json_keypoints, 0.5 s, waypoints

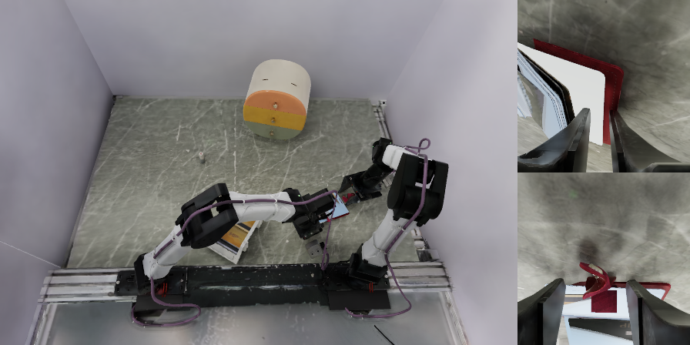R 275 -328 12, -4 19 -98, -95 -32 -3, 49. L 203 -171 16, 13 -35 -93, -32 87 -37, 13. Camera -175 35 938, 51 -5 -86, -3 -100 4
{"right": {"points": [279.5, -351.0, 130.0, 307.8, -316.5, 13.3, 242.3, -338.9, 11.4]}, "left": {"points": [186.9, -128.7, 127.2, 197.3, -156.3, 9.7, 207.9, -185.3, 22.2]}}

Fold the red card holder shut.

{"right": {"points": [275.7, -348.4, 129.5, 301.0, -311.8, 12.7, 234.7, -335.1, 12.2]}, "left": {"points": [191.5, -137.4, 145.6, 202.4, -167.4, 28.6, 212.9, -197.2, 42.3]}}
